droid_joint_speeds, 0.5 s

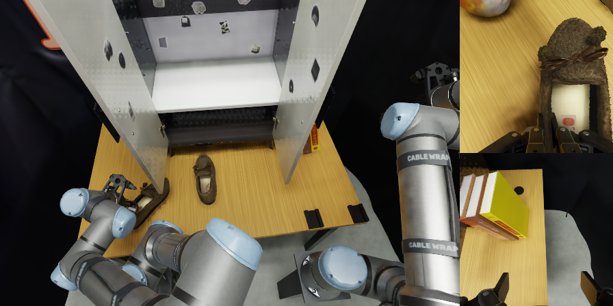R joints -108 -65 -107 -72 100 -18, 367 -526 413, 46 2 -89, 3 -100 -1, 87. L joints -31 -54 -153 -59 69 88, 306 376 90, 34 -13 -93, -49 -87 -5, 11. Camera -83 9 987, 55 -3 -84, -9 -100 -2

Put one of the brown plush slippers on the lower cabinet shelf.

[0.00, 0.00, 0.00, 0.00, 0.00, 0.00, 0.00, -0.44, 0.45, 0.12, -0.14, 0.51, -1.62, 1.00]
